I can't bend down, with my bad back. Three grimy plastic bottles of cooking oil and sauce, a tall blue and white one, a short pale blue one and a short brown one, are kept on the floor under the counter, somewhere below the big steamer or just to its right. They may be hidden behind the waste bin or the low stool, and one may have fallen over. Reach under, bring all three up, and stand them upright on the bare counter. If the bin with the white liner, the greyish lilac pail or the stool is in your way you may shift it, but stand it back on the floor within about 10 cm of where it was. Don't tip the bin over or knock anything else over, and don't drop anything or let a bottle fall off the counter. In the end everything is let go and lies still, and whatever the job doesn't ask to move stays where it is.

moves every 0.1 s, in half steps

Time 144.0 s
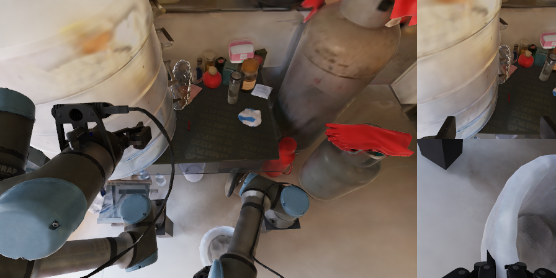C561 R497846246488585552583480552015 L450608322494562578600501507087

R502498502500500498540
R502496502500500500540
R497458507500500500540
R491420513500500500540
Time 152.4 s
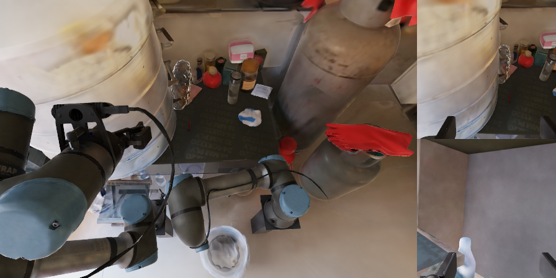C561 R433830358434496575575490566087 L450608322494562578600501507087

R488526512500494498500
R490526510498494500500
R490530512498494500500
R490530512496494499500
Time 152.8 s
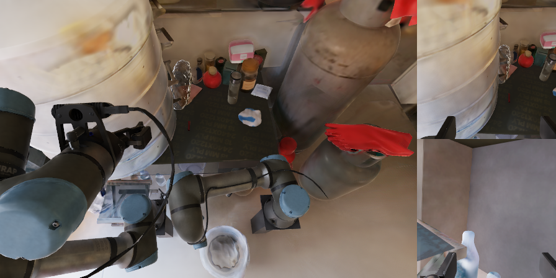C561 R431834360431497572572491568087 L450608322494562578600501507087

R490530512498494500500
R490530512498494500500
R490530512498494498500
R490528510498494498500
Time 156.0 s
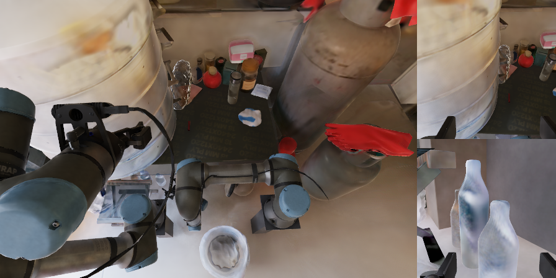C561 R427870371417512554554499584087 L450608322494562578600501507087

R502508502
R502506502498500500500
R500506500
R500506502
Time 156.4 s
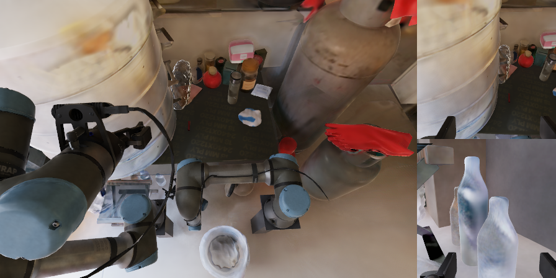C561 R427871371417513554554499584087 L450608322494562578600501507087

R500506502498498500500
R502506502
R502506502
R500506502
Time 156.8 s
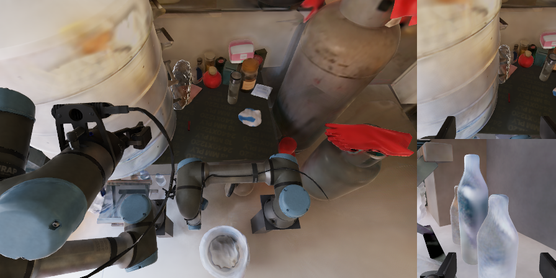C561 R427872372416513553554500584087 L450608322494562578600501507087

R500506502
R500506500
R502506502498498500500
R502506502
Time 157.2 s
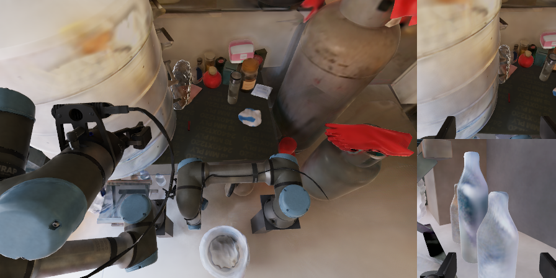C561 R427873372416513553553500585087 L450608322494562578600501507087

R502504502
hold
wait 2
R479510512
R435526541
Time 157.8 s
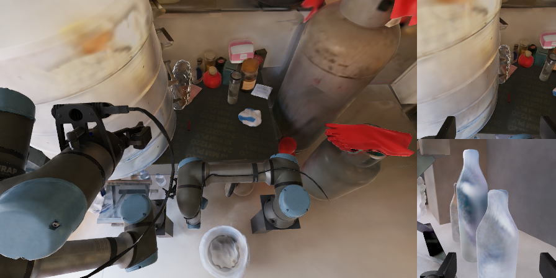C561 R425874374416514552553501585087 L450608322494562578600501507087

R397536572
R409528570
R454514540
R490504510
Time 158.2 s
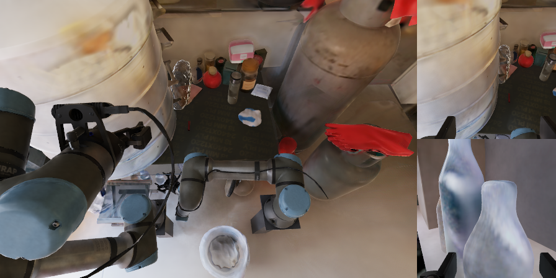C561 R411878383416514552553501585087 L450608322494562578600501507087

hold
hold
hold
R500500500500500498460
R500500500500500498460
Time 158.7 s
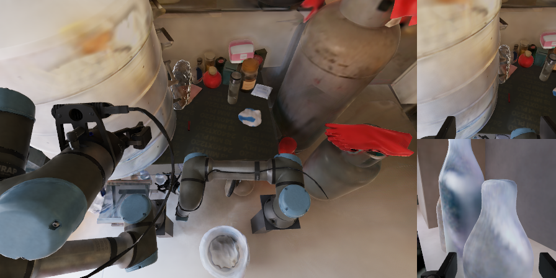C561 R412879383416514552553500585079 L450608322494562578600501507087

R500500500500500500460
R496496499500500502460
R498496500500500502460
R500500500500500500460
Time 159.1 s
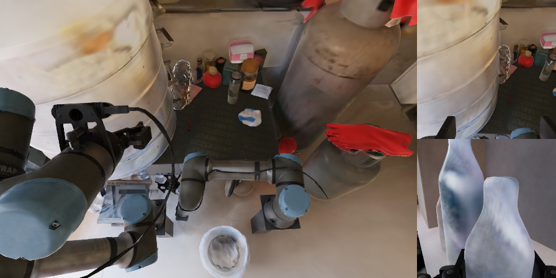C561 R411879383416514552553500585064 L450608322494562578600501507087

R500500500500500500460
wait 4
R505482495
R510464490
R527428475
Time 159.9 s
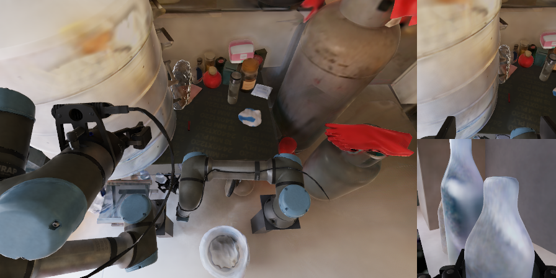C561 R413875382416514552553500585064 L450608322494562578600501507087

R538406462
R550392450
R548394448500498500490
R553396445
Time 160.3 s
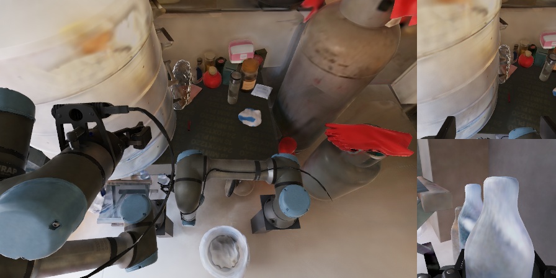C561 R422856374416514552552500585064 L450608322494562578600501507087

R551396445500496500490
R552398443
R552398443498496502490
R552398441
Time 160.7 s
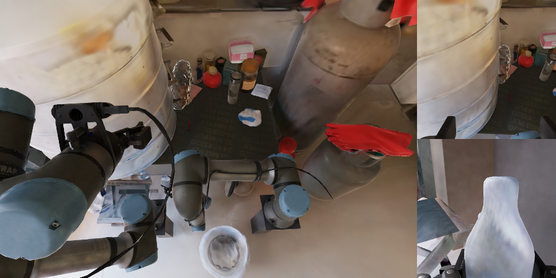C561 R432837363415514550551501586064 L450608322494562578600501507087

R552398441
R550398440500498500490
R550398440
R548398442500496502490
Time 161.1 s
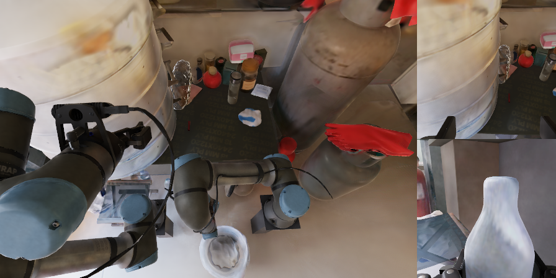C561 R441819352414515549549501587064 L450608322494562578600501507087

R548398440
R548396442498496500490
R546394441
R543392445
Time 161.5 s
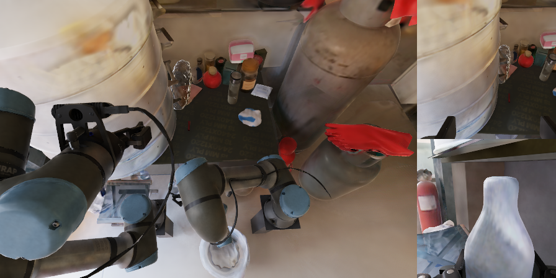C561 R450800342413515547548501588064 L450608322494562578600501507087

R541392445500498502490
R540390451
R537388456498496502490
R533382466
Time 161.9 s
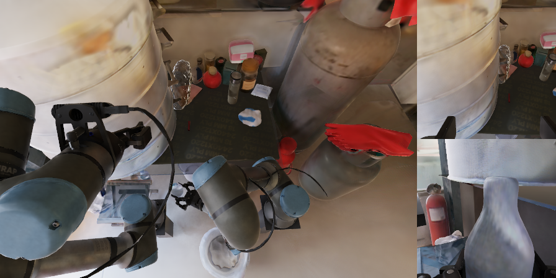C561 R457779333412515546546502589064 L450608322494562578600501507087

R530378473
R524376492500498500490
R519376508
R512382533500496500490
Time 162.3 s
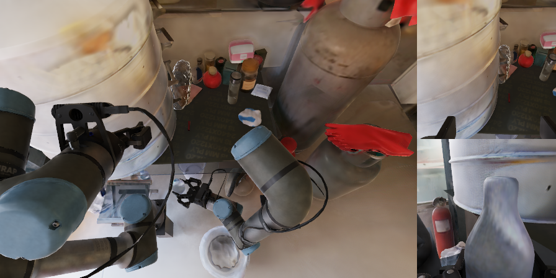C561 R461757332412515544545503589064 L450608322494562578600501507087

R509386549
R509392569500496500490
R508396575
R507416571
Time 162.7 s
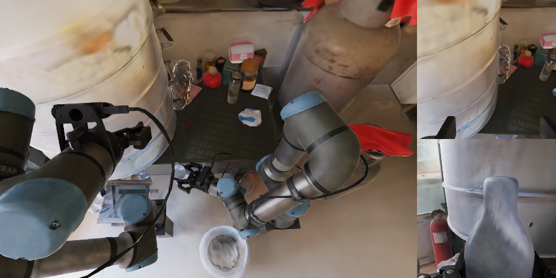C561 R463739342411515542543503590064 L450608322494562578600501507087

R505434560498498500490
R502466533
R501486514
hold
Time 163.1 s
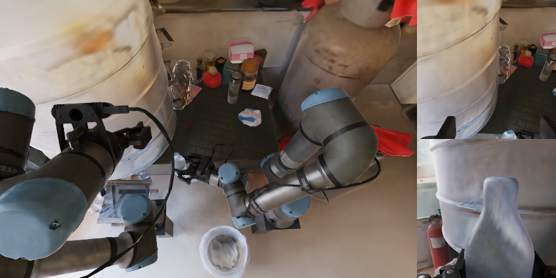C561 R463731349410515541542504591064 L450608322494562578600501507087

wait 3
R500504508
R505508529500504500490
R511516561500506500490
R519522593500510498490
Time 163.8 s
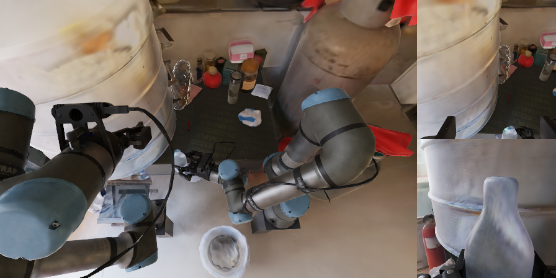C561 R465733356411516544545503589063 L450608322494562578600501507087

R531528618502510498490
R546532635502512498490
R561534642502514500490
R572534644502514500490
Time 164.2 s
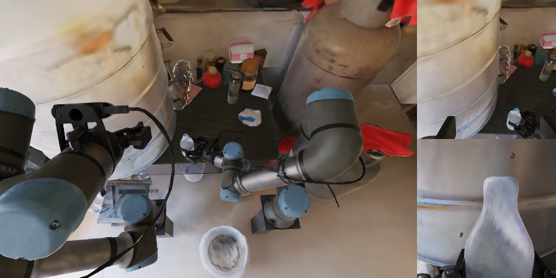C561 R473739380415516551551502586063 L450608322494562578600501507087

R582532636502512500490
R587530622504512501490
R583524601504510501490
R567520576504508501490
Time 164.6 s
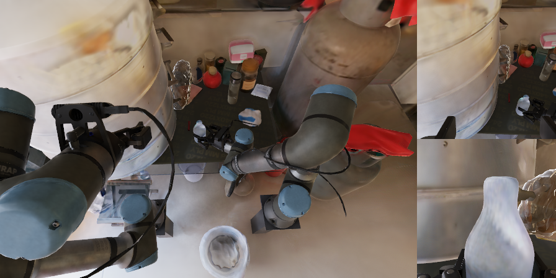C561 R488744402419514557557501582063 L450608322494562578600501507087

R544512547
R519506520
R505500505
hold
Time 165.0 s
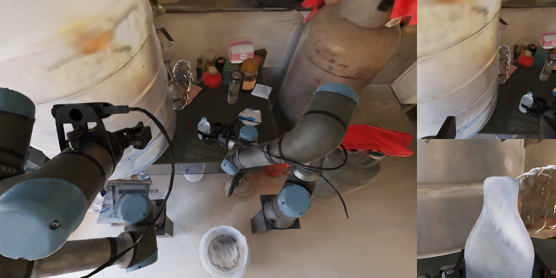C561 R492745406420514558558500581063 L450608322494562578600501507087

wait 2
R500500502
R500502502
R500504502
R500506500
R500506500
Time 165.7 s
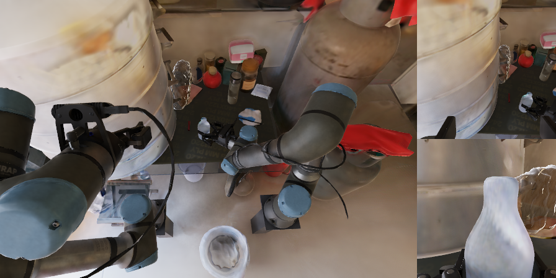C561 R492746406420514558558500581063 L450608322494562578600501507087

R500506500
R500508500
R500508500
R500508498
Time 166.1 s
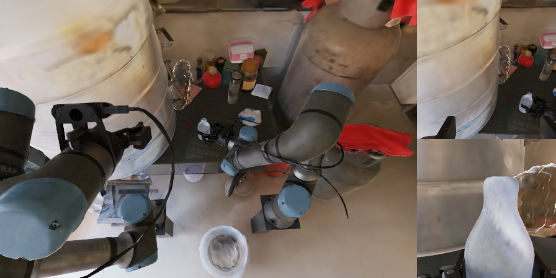C561 R492747406420514558558500581063 L450608322494562578600501507087

R500506498
R500506498
R500508500
R500508500
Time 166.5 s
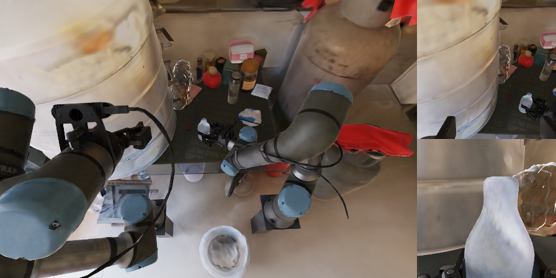C561 R492748406420514558558500581063 L450608322494562578600501507087

R500508500
R502506500
R502508498
R502508498
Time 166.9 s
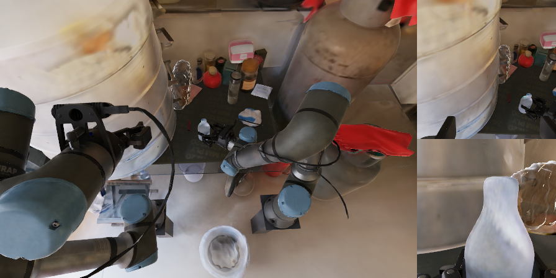C561 R492749406420514558558500581063 L450608322494562578600501507087

R500508498
R500506500
R500508500
R500500500
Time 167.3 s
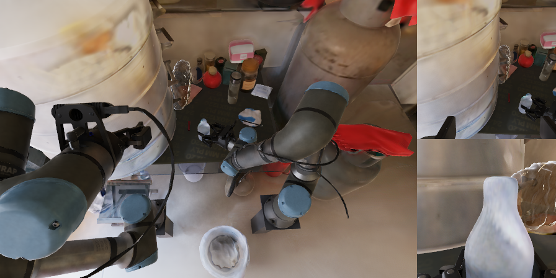C561 R492749406419513558558500581063 L450608322494562578600501507087

hold
R502498498
hold
R500498500502500502524
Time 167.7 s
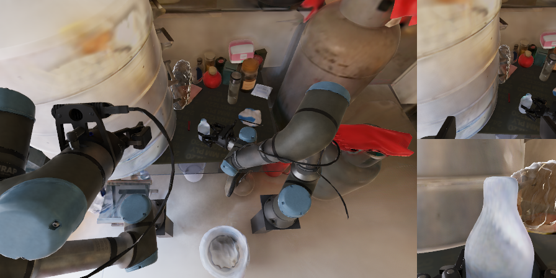C561 R492749406420514558558500581063 L450608322494562578600501507087

R500498500502500502524
R500498500500500500524
R500498500498500498518
R523466484500500500506
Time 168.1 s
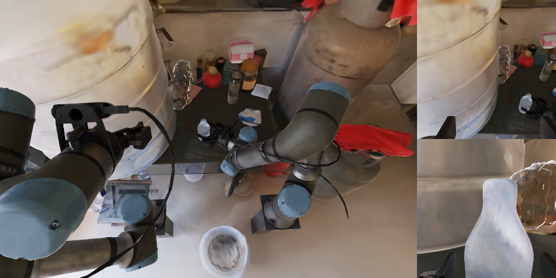C561 R493748406420514558558500581087 L450608322494562578600501507087

R547438464
R566416451
R564418451
R540448469
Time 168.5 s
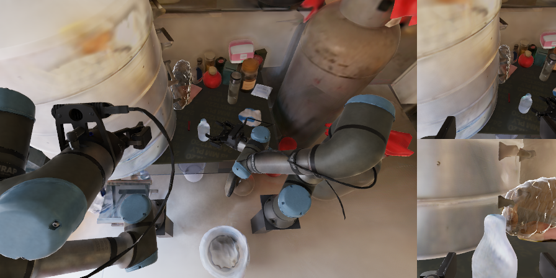C561 R503735398420513558558500581087 L450608322494562578600501507087

R517478487
hold
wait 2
R486492475500492500500
R454468410500472500500
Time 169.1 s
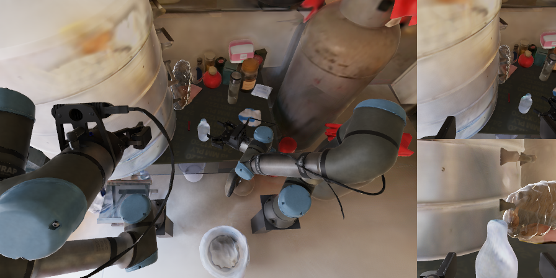C561 R503732394418513555556500583087 L450608322494562578600501507087

R426440323500446502500
R426424258502428502500
R454430239502422502500
R485446269502430502500
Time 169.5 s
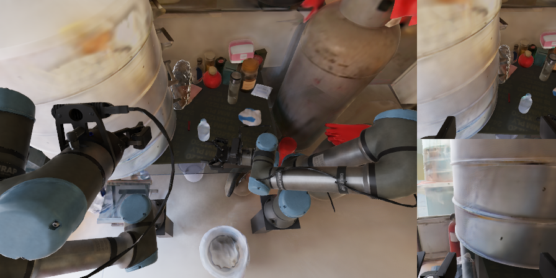C561 R492720353402512516516500599087 L450608322494562578600501507087

R503468344500452502500
R508486428500478500500
R503496482
hold
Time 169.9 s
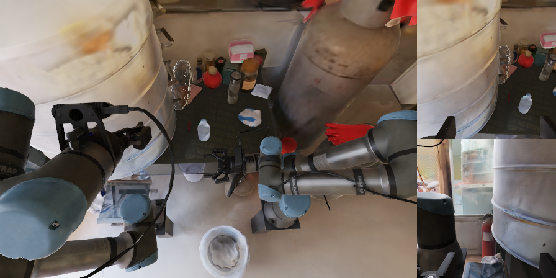C561 R493717339401512500500500600087 L450608322494562578600501507087

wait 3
R496502499
R488510500
R476518497
R464530495
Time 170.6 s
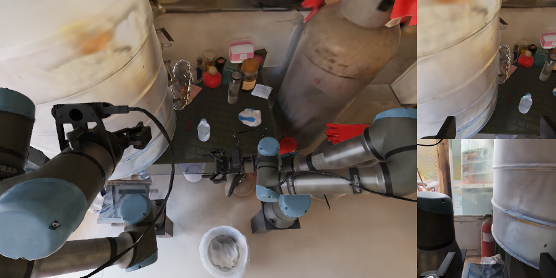C561 R491718339401512501501500600087 L450608322494562578600501507087

R452540493
R445552490500498500500
R439562486
R439572480
